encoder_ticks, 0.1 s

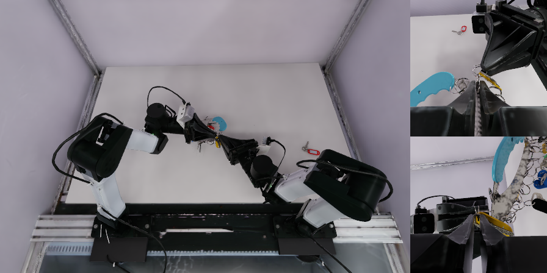R joints 51 89 12 74 27 96, 263 -45 163, 91 42 -4, -7 5 -100, 2. L joints -26 109 44 71 72 -6, 284 -4 166, -13 -99 4, -99 13 2, 2. Camera -115 -1 853, 49 3 -87, 0 -100 -3
2633,3065,2184,2888,2359,3141,2,1757,3289,2544,2851,2865,1978,2

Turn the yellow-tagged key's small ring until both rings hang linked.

2626,3083,2197,2894,2350,3141,0,1757,3287,2534,2867,2865,1995,0
